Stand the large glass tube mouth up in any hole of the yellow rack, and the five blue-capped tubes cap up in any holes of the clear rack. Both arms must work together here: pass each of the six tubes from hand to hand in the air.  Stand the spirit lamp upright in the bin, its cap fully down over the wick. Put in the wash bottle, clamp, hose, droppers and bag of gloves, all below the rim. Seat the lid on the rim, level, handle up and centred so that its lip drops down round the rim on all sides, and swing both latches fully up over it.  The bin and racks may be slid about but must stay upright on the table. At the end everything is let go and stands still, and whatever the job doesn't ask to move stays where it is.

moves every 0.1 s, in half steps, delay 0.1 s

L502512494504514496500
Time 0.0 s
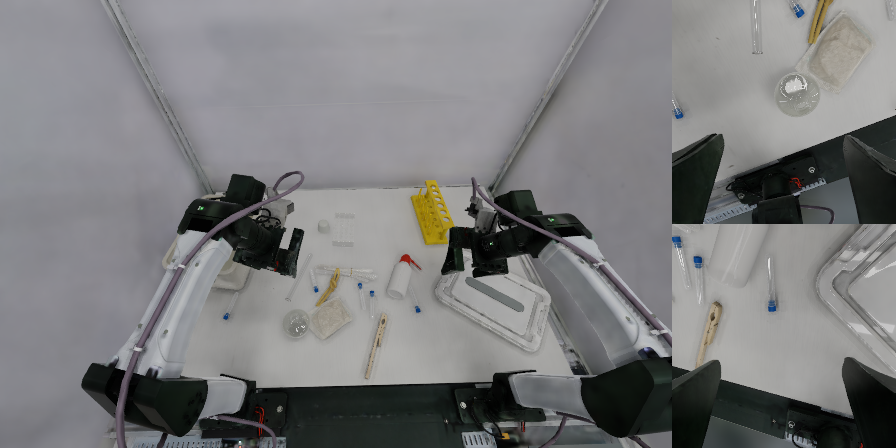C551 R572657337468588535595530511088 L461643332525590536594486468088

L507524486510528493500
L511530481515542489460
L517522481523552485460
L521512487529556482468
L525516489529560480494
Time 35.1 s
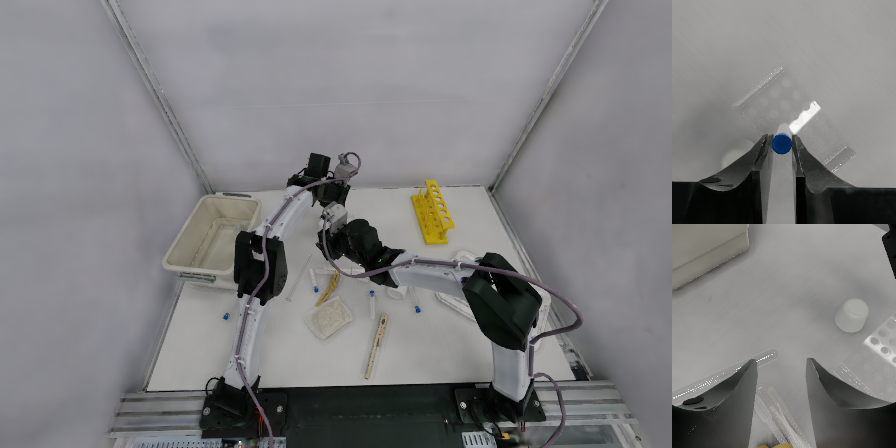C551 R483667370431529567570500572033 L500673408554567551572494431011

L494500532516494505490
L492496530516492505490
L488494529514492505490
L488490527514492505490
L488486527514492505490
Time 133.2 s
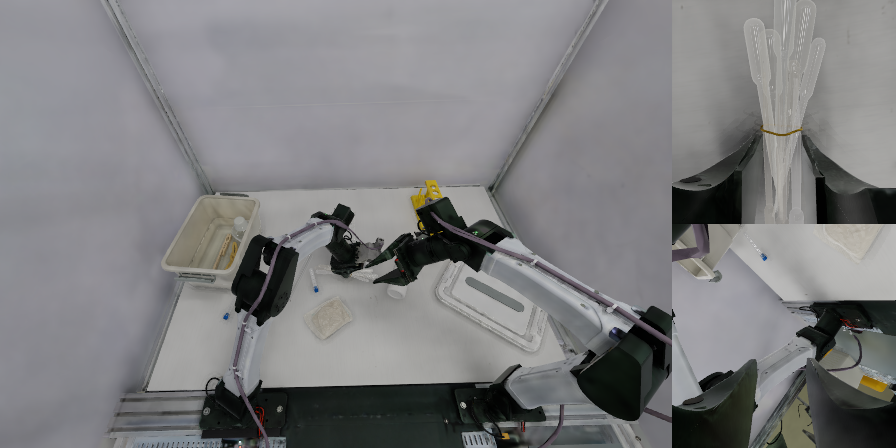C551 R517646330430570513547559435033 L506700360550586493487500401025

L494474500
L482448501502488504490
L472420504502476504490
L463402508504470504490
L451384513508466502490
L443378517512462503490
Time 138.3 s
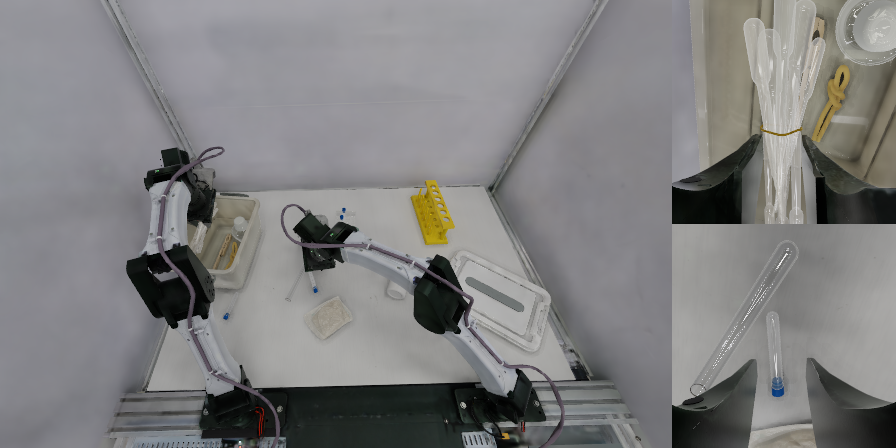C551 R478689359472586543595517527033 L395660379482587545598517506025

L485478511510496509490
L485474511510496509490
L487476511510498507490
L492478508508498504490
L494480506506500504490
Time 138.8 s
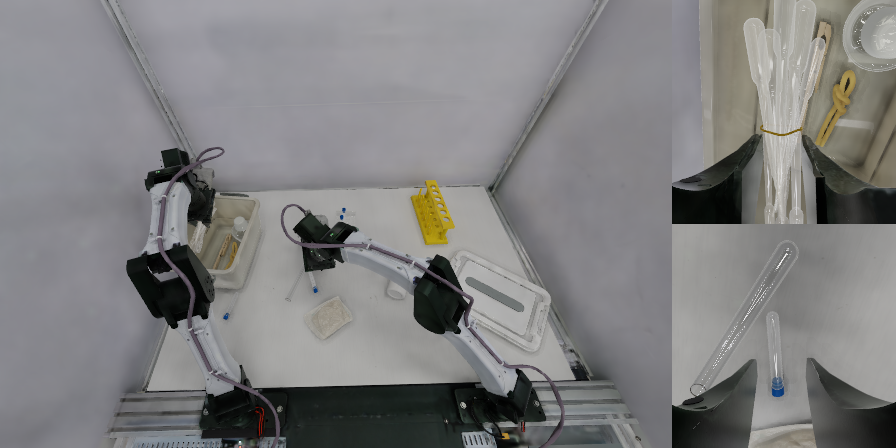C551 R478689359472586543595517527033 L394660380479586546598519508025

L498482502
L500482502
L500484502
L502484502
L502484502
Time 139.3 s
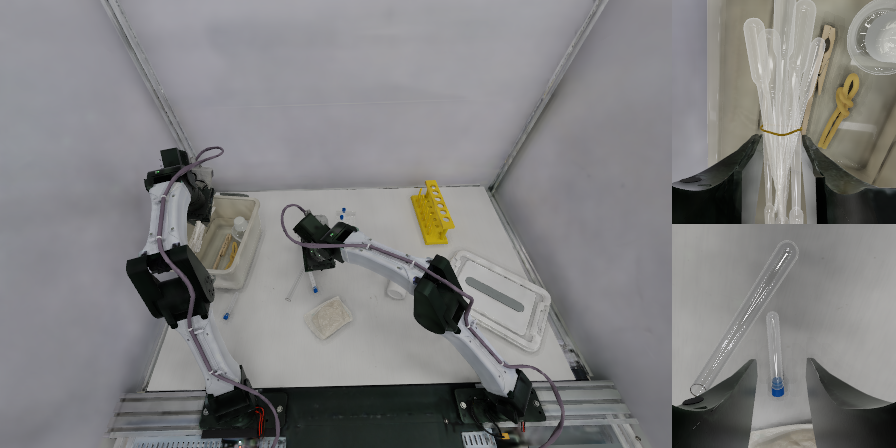C551 R478689359472586543595517527033 L393659381478586547598520508025

L502488500
L502492498
R498496502 L502494498
R498496502 L502496498
R498496502
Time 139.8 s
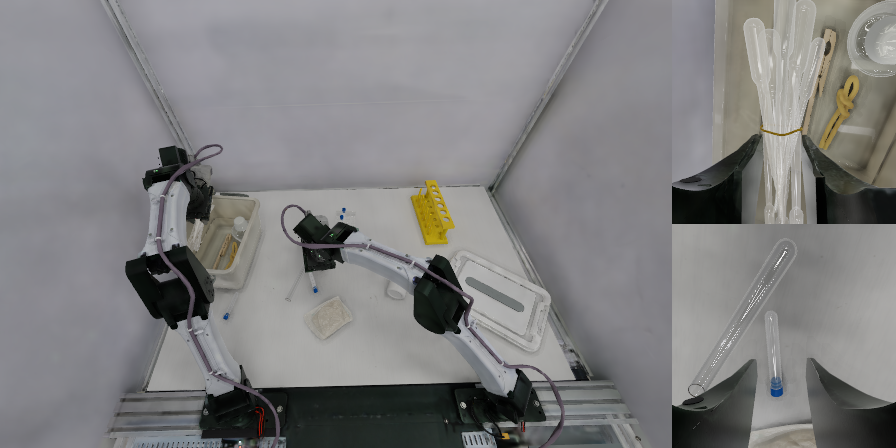C551 R478690359473586543595517527033 L393657381478585548597521509025

R498496502
R498496502
R492506500500496502500 L500532498
R484516497500492502500 L500562498
R480526495500490502500 L500590498
R480540491500492500500 L498606502
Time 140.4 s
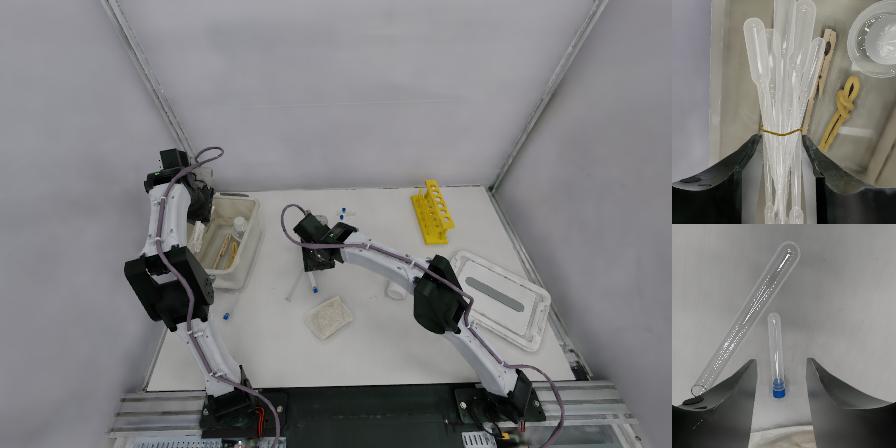C551 R477689359471585543594518528033 L393660380478585548597521509025

R483554489498492498500 L495608510
R487560487496494496500 L493600512
R489556489496494496500 L493598514
R492552492496494496500 L493598514
R494548492496496496500 L495598512
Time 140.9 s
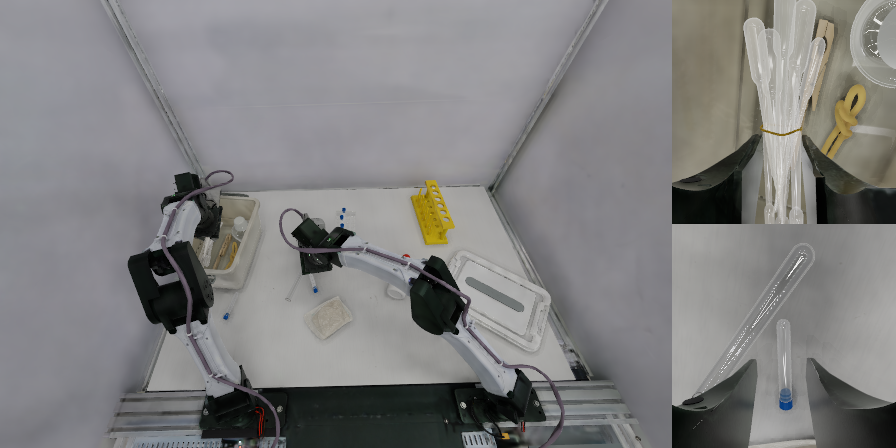C551 R475693359469585544594519529033 L393678379478586547598521508025

R494544492496496496500 L496596508
R496542492496496496500 L496594506
R496540492496496496500 L498584504
R499538490496496496500 L500582500494500498490
R499536490496496496500 L502576494490500495490
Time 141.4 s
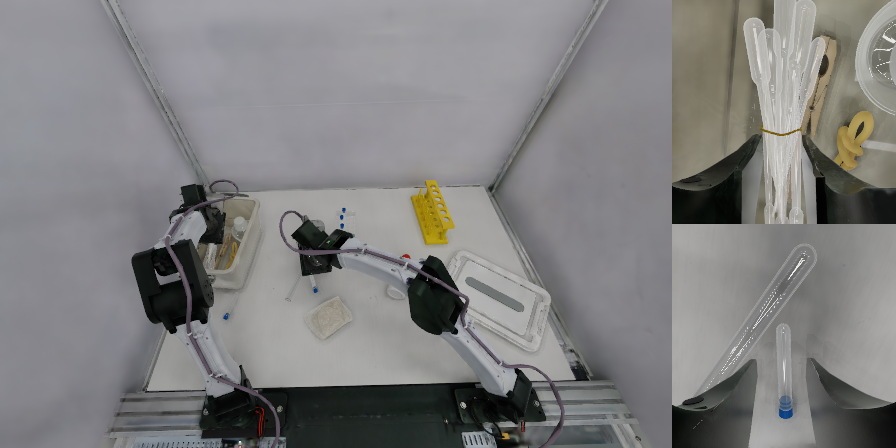C551 R474695359469584544594519530033 L392686382476582551597522509025

R499534490496496496500 L503572488490500495490
R499530490496496496500 L503568486488500495490
R499526490496496496500 L505566484488500495490
R500522492498496496466 L505564484488500495490
R500512496498498498466 L505564484488500495490
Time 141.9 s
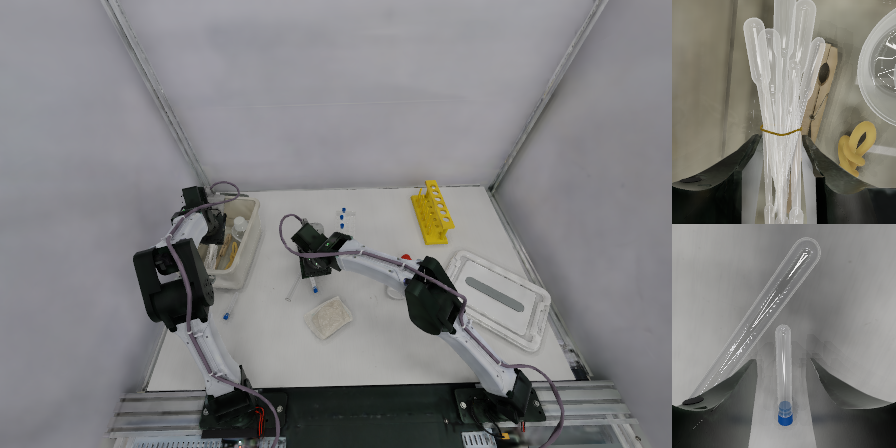C551 R474699358469585542593518530027 L392687383476582552597522510025

R502502500500500498479 L505564482486500495490
R502500500500500500490 L505564482486500495490
R502500500500500500490 L505558482486500495490
R502500500500500500490 L505540486490500495490
R502486500 L500512494498500500517
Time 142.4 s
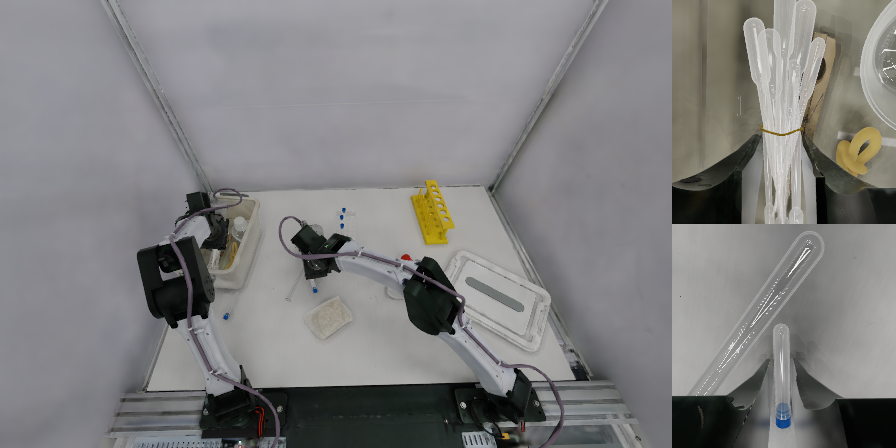C551 R474699358469586542593518531010 L393694381477585548597521509025

R502472500 L500500498500500500517
R504462500490512505490 L506476498500500500516
R504452502481524513490 L520456495
R504446504475532519490 L520426495
R508454500471536520490 L518398493
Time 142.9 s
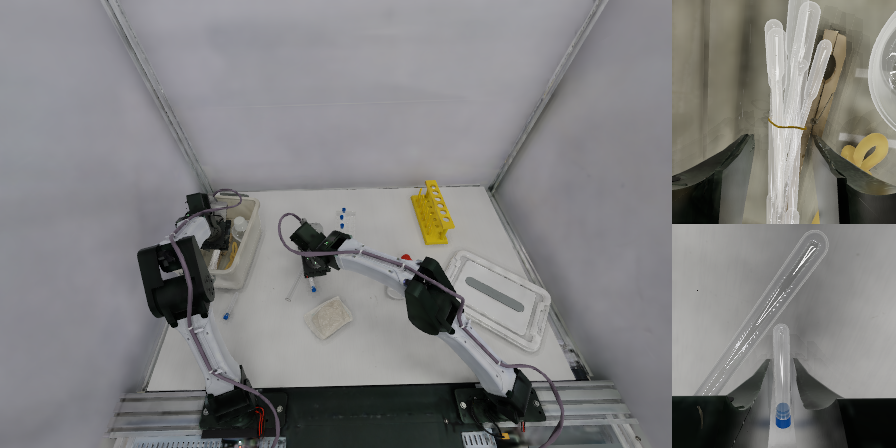C551 R473696357468586540594521528010 L392695381477585548597522509041

R514466503471534516490 L512382501
R518470505471536516490 L510362507506502500500
R514466505471536516490 L512354503508502500500
R512464503473534517490 L512364501508502500500
R510460505473534519490 L514362495506502500500
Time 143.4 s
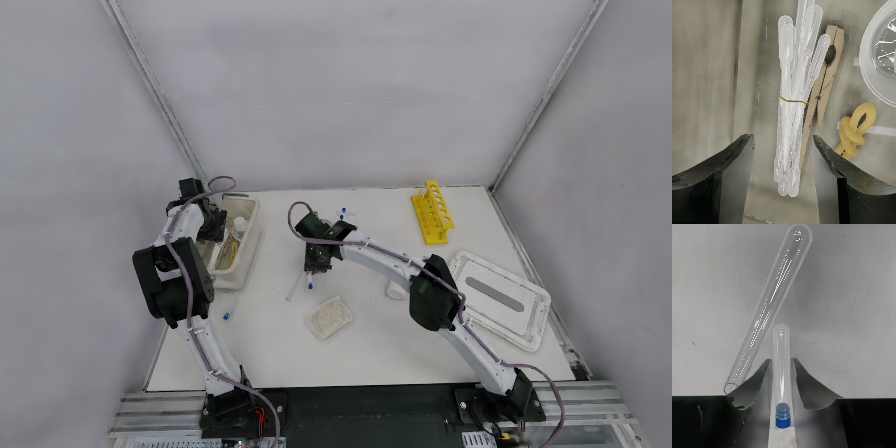C551 R474691357466588533594533508010 L392681381478586545597521509041

R512460505473534519490 L514362493
R514460505475534519490 L515370491
R514452507475534521490 L523380475512496495500
R514446507475536521490 L533400454517492487500
R514442505475534521490 L539408442521490483500
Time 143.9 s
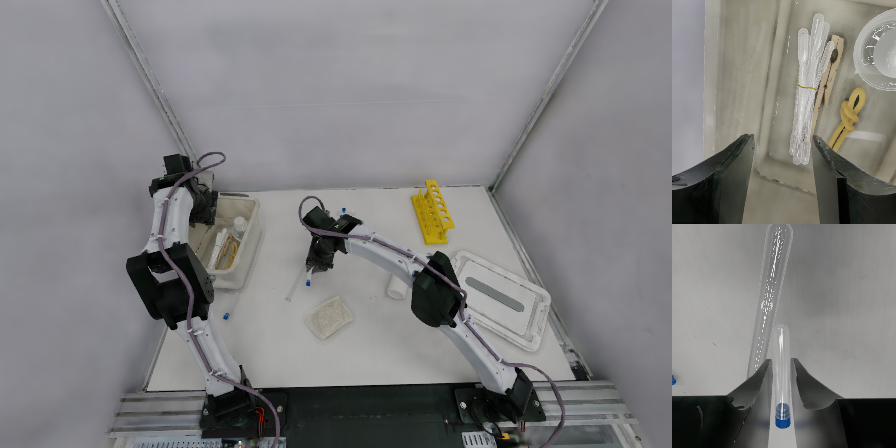C551 R475690358464590526591540488010 L392663382477584549597521510041

R518438505475534521490 L557406441529488482500
R518432505475534521490 L567408444535486480500
R520428503477534521490 L571422448537486480500
R518416505479534523490 L578436458539486480500
R518412505479534525490 L582446467541486480500
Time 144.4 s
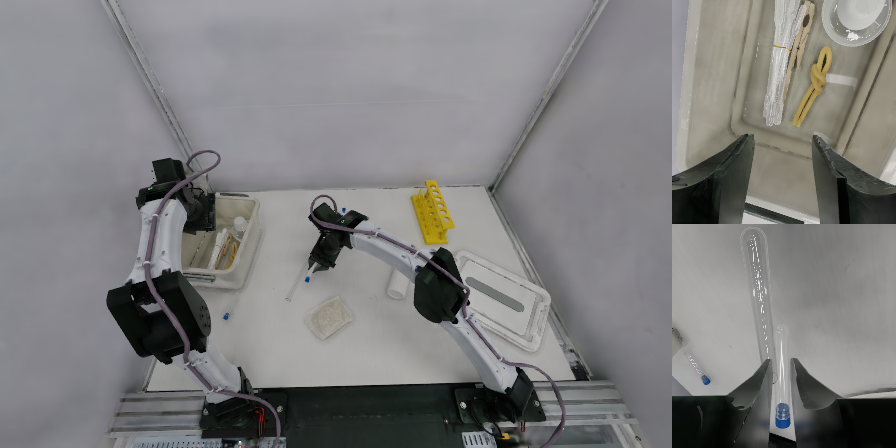C551 R477690359462590519584543466010 L401653368481581556598511518041

R514408509480534527490 L586454473541488480500
R513408511480534527490 L591458479543488480500
R511410513480536527490 L589460481545486478500
R509412515482534527490 L587462483545486480500
R509412513482534527490 L585466483545484480500
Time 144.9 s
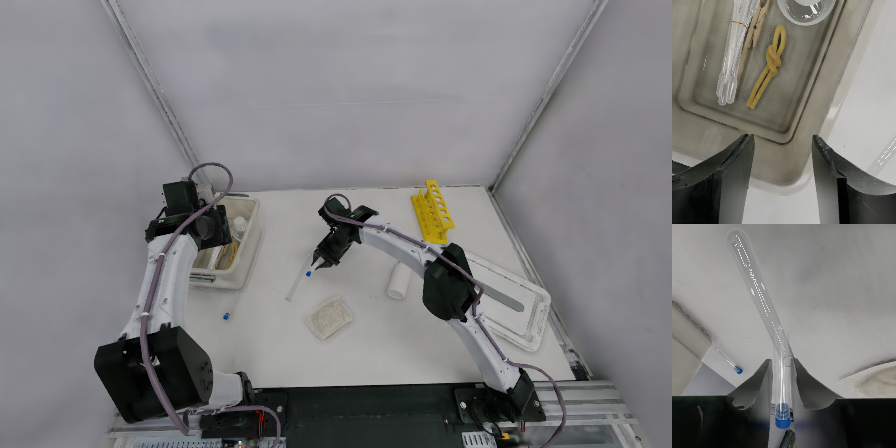C551 R479686359457589513573543446010 L416652358484573567596497526041

R507410512482534529490 L585466487545482480500
R507408512482534529490 L579470488543480480500
R507408514482534529490 L579472488543480480500
R507406514482536529490 L577474490543478480500
R507408514482534529490 L573476490541478480500
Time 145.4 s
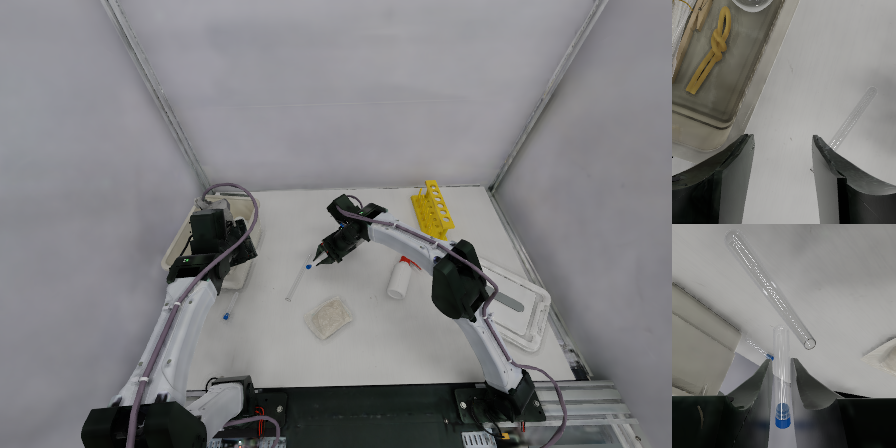C551 R481682360452587510558541429010 L434654352487561578594482529041

R505416512489526523490 L573474492543476478500
R501422512495518520490 L572474496543474476500
R501430510501512516490 L570476496543472476500
R502436506501508512490 L572474502543472476500
R504436506503506512490 L568472506543470474500
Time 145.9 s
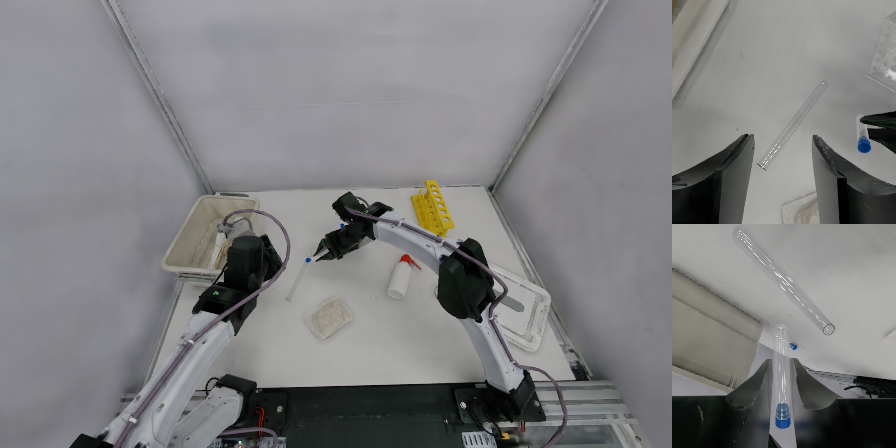C551 R481679361447585509548539421010 L451657347488548587590469530041

R504434506503506512490 L562470507541470474500
R504438506503506510490 L537466510535472478500
R504454504504504508490 L529466516531474480500
R504480502 L523468517527476481500
R500504500 L527472516525480483500
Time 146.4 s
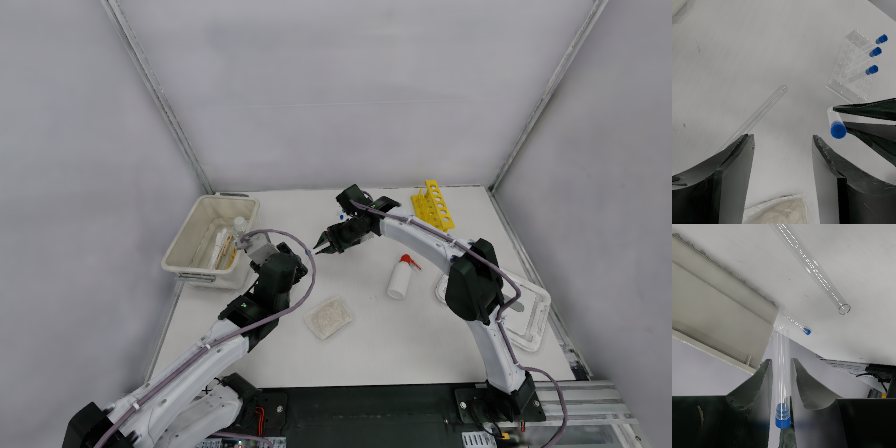C551 R482669362443581513543543421010 L463657347484536592584456532041

R500518500 L530476510523484485500
R500518500 L522478509521484487500
R500518500 L518478507519486487500
R500518500 L516478507517488489500
R500518500 L514480507515490489500
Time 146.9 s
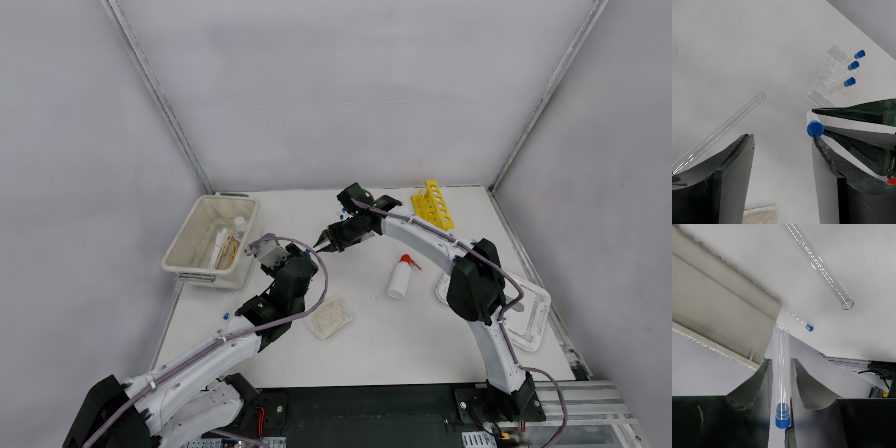C551 R482668362442581513543543421010 L469657348480529594580449532041

R500516500 L516482505513490491500
R500516500 L514484505513492491500
R500514500 L510484503510492493500
R500514500 L506482502508494492500
R500512500 L502484500508494494500
